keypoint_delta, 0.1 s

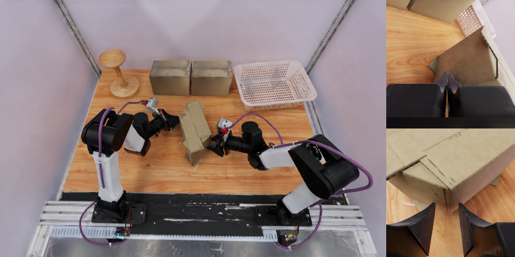R 62 784 390, -88 31 37, 39 0 92, 40. L -76 789 520, 70 11 70, 56 -70 -45, 0. Camera 859, -1 86 51, 100 2 0

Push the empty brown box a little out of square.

R498501500501500503498500494 L501500499500501501500502501
